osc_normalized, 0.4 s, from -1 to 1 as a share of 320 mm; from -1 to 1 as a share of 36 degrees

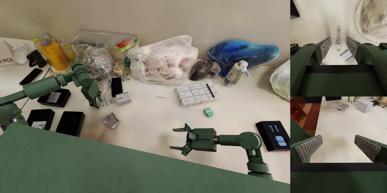R 337 -86 86, 4 77 -64, 100 -5 0, 85. L 490 407 18, 0 0 -100, 100 -2 0, 45. Base. Head 12 58. Camera 116 12 828, 52 11 -85, 20 -98 0

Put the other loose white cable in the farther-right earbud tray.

[0.000, 0.000, 0.000, 0.000, 0.000, 0.000, -0.98, 0.000, 0.000, 0.000, 0.000, 0.000, 0.000, 0.15, 0.000, 0.000, 0.000, 0.000, 0.000]
